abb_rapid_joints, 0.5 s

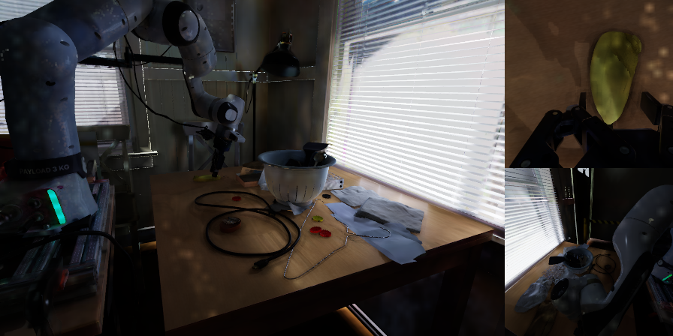R joints 25 55 13 -88 2 129 44, 476 414 27, -32 5 -95, 17 98 0, 69. Camera 154 -671 373, 41 87 -28, 90 -43 1
MoveAbsJ [25.1,55.0,13.3,-88.4,1.7,128.7,43.6], vmax, fine, tool0;
g_MoveTo 68.9;

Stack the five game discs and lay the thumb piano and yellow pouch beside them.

MoveAbsJ [16.8,34.7,14.0,-104.9,-6.0,130.7,21.1], vmax, fine, tool0;
g_MoveTo 68.8;
